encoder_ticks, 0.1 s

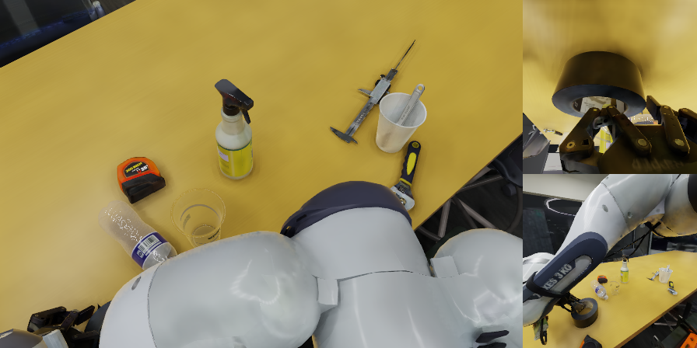R joints 51 40 10 -85 -39 97 137, 436 452 36, 27 -56 -79, 90 44 -1, 54. Camera 128 352 829, 41 -31 -86, -60 -80 0
2625,2506,2162,1085,1606,3147,3605,54

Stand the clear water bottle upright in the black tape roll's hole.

2628,2501,2167,1098,1609,3128,3601,54
